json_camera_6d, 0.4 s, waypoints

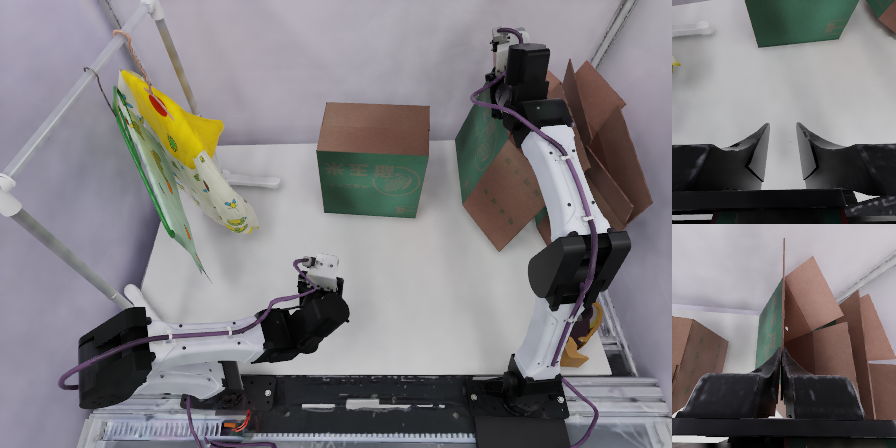R 366 -270 876, 20 -53 82, 94 -11 -31, 2. L -21 141 908, 21 -54 82, 98 16 -14, 39. Camera 953, -5 -53 -85
{"right": {"position": [0.366, -0.270, 0.876], "rotation": [-0.256, -0.841, -0.476, 0.945, -0.115, -0.307], "gripper": 0.002}, "left": {"position": [-0.021, 0.141, 0.908], "rotation": [0.058, -0.827, -0.560, 0.976, 0.164, -0.142], "gripper": 0.039}}

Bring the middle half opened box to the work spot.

{"right": {"position": [0.359, -0.284, 0.854], "rotation": [-0.159, -0.839, -0.520, 0.971, -0.038, -0.235], "gripper": 0.000}, "left": {"position": [-0.022, 0.141, 0.909], "rotation": [0.057, -0.827, -0.559, 0.976, 0.165, -0.144], "gripper": 0.039}}
